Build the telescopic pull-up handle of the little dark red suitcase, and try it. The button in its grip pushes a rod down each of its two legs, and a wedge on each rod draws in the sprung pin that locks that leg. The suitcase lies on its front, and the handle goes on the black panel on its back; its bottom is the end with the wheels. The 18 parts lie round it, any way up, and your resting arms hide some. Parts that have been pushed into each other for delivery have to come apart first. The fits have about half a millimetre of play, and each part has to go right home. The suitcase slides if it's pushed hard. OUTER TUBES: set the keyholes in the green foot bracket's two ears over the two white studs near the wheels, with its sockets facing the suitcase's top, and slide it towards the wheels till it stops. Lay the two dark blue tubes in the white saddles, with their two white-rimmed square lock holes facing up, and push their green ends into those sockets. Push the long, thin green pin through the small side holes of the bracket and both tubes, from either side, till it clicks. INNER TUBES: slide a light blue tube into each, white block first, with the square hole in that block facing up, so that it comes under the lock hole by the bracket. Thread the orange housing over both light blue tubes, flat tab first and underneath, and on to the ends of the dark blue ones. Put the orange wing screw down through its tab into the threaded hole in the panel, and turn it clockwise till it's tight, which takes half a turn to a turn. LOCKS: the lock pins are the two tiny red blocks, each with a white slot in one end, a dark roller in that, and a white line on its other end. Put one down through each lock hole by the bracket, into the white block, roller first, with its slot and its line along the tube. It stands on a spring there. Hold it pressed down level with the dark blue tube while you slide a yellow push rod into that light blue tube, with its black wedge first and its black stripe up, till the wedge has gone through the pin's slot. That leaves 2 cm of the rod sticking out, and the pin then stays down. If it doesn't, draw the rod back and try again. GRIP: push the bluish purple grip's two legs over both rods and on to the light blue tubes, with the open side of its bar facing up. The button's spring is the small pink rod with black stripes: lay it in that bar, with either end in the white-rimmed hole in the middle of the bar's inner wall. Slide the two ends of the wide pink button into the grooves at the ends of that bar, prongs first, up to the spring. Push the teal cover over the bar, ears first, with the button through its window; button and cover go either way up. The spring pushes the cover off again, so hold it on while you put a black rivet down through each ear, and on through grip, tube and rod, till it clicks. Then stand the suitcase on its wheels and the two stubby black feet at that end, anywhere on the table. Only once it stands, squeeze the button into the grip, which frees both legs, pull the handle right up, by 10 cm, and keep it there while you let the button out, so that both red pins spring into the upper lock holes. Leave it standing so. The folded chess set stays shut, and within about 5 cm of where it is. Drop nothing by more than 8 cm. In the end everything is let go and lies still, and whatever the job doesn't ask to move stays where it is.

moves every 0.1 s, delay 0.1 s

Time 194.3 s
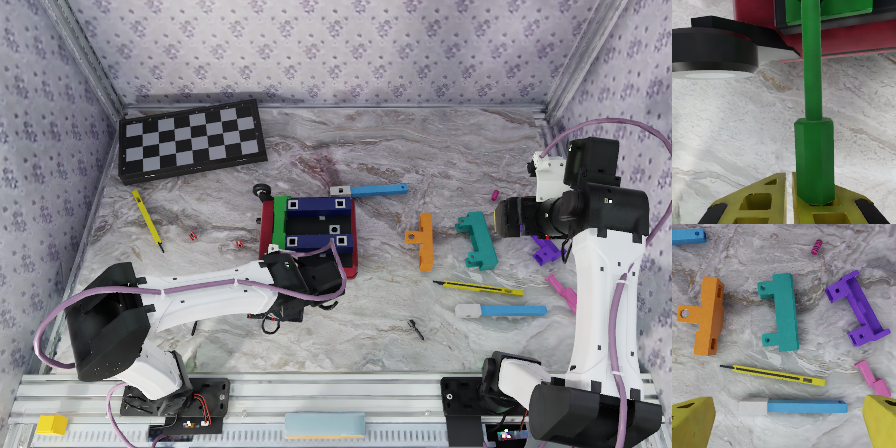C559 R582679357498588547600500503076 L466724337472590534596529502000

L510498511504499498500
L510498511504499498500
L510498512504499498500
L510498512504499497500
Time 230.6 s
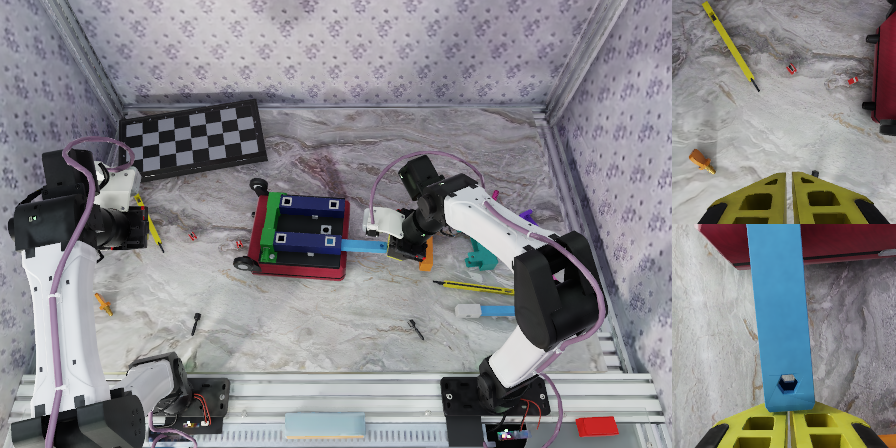C559 R527722364462592503514503599000 L414679352499588547600499504000

R498498502
R498499502
R498499502
R498499502
R498499502
R498499502
R498499502
R498499501
R498499501
R498499501
R499499501
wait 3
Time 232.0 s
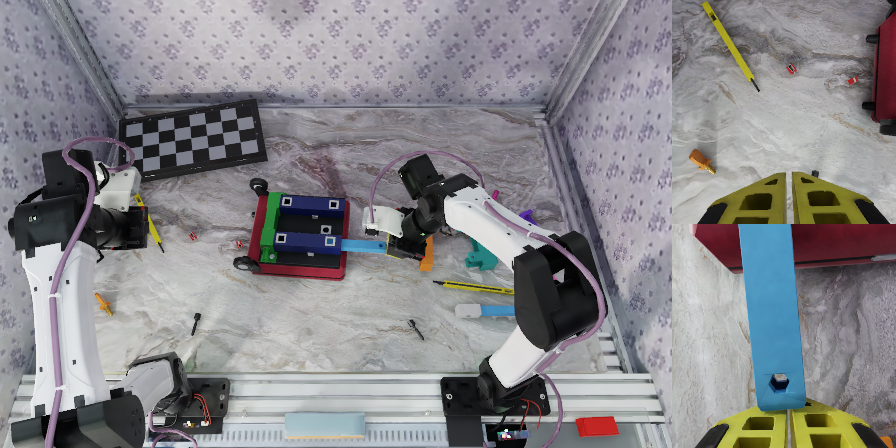C559 R526722366460591506513500599000 L414679352499588547600499504000

R503502494
R504503492496500498500
R505503491496500498500
R505503491496501498500
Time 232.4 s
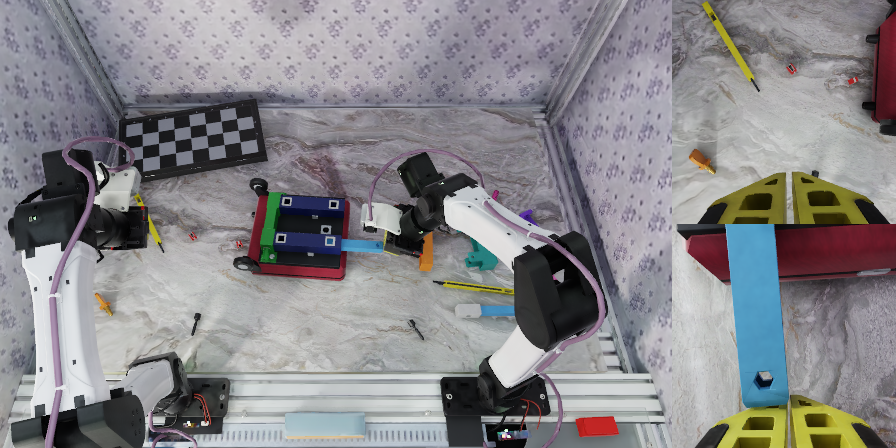C559 R525721367459591507513499599000 L414679352499588547600499504000

R498503493496501498500
R490503494496501498500
R482502496497500498500
R480503499498501498500
R481504501498502498500
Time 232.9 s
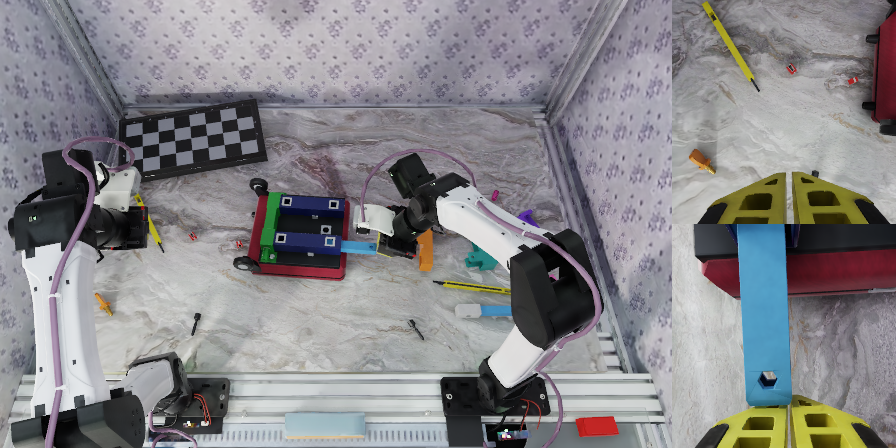C559 R521721365459591504511501599000 L414679352499588547600499504000

R482504503499503498500
R485501505500502500500
R487499505501501501500
R493499506
